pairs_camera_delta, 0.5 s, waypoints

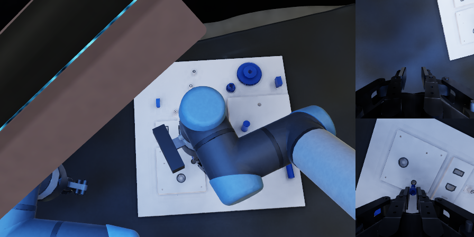R 41 79 1011, 0 34 94, -44 -85 31, 12. L -220 127 867, 2 23 97, 98 18 -6, 27. Camera 1058, 0 -33 -94

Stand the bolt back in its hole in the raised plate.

R: position x=+67 y=-67 z=-12 rotation rx=+0.6 ry=+4.4 rz=+13.2 grip=-12 | L: rotation rx=-0.1 ry=+0.0 rz=+0.1 grip=+1
